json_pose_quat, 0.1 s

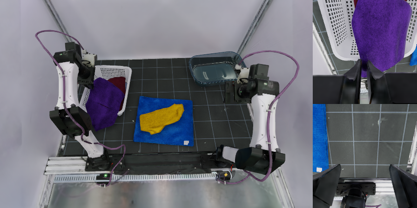R 238 -353 240, 49 0 -87, 0 -100 1, 86. L 345 358 240, 33 -5 -94, -15 -99 0, 9. Camera -179 24 954, 50 0 -87, -2 -100 -1
{"right": {"position": [0.238, -0.353, 0.240], "rotation": [0.002, 0.967, 0.001, 0.255], "gripper": 0.086}, "left": {"position": [0.345, 0.358, 0.240], "rotation": [0.012, 0.983, -0.072, 0.168], "gripper": 0.009}}

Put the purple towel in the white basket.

{"right": {"rotation": [0.002, 0.967, 0.002, 0.255]}, "left": {"position": [0.374, 0.362, 0.269], "rotation": [0.021, 0.976, -0.062, 0.209], "gripper": 0.000}}
